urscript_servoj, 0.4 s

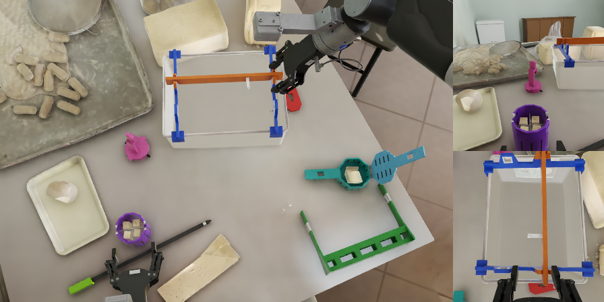R joints 103 45 -125 -64 61 17 57, 551 -233 161, 16 45 -88, 94 -35 -1, 46. L joints 43 13 8 -117 -4 0 -1, 347 160 47, 92 -23 -31, -24 -97 0, 70. Camera 181 27 968, 30 -12 -94, -38 -93 0
servoj([1.8020, 0.7807, -2.1863, -1.1128, 1.0646, 0.3029, 0.9883]) # right
rq_move(88) # right
servoj([0.7521, 0.2323, 0.1449, -2.0417, -0.0635, -0.0037, -0.0132]) # left
rq_move(0) # left

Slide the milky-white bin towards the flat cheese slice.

servoj([1.8427, 0.8101, -2.1633, -1.3347, 1.1073, 0.4237, 0.8460]) # right
rq_move(82) # right
